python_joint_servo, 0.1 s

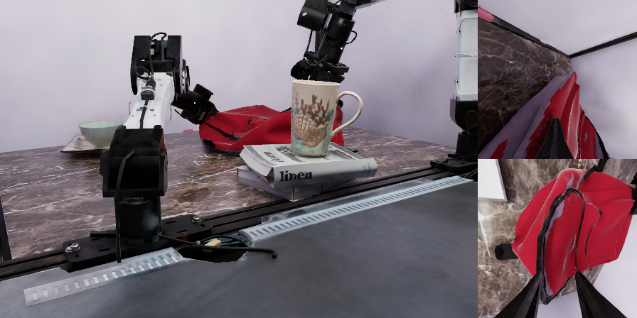R joints 46 94 81 -57 10 -62, 293 -166 161, 36 12 -93, 91 20 37, 50. L joints -29 158 136 -6 38 -52, 568 -21 89, 33 -87 -36, -21 -44 87, 0. Camera -552 563 269, 83 -49 -25, -51 -86 -1
right.servo_j([0.803, 1.634, 1.421, -0.999, 0.171, -1.082])
right.gripper.move(0.050)
left.servo_j([-0.500, 2.752, 2.382, -0.099, 0.656, -0.902])
left.gripper.move(0.000)

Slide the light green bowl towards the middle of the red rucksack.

right.servo_j([0.796, 1.651, 1.392, -0.992, 0.176, -1.100])
left.servo_j([-0.502, 2.755, 2.395, -0.128, 0.640, -0.905])
